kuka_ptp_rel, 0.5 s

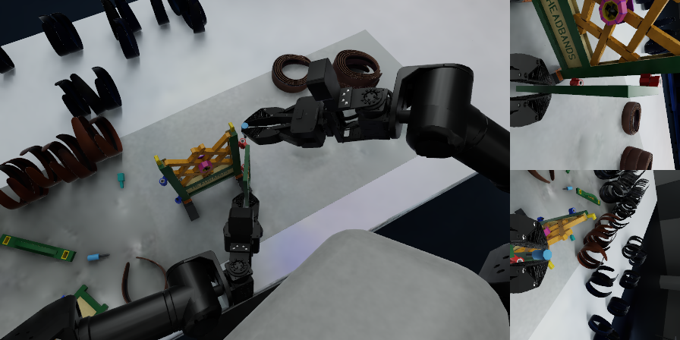R joints -16 -57 10 -134 -65 52 7, 462 -109 315, 56 67 -49, 77 -64 -1, 14. L joints -54 34 -107 -114 69 -3 61, 390 -66 103, 75 -42 -51, -49 -87 0, 10. Camera 165 21 872, 34 -17 -93, -44 -90 0

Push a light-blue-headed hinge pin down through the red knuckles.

R: PTP_REL {A1 5.44, A2 0.66, A3 -3.83, A4 -4.71, A5 -3.67, A6 1.07, A7 -8.58}
R: GRIP(0.0)
L: GRIP(0.0)
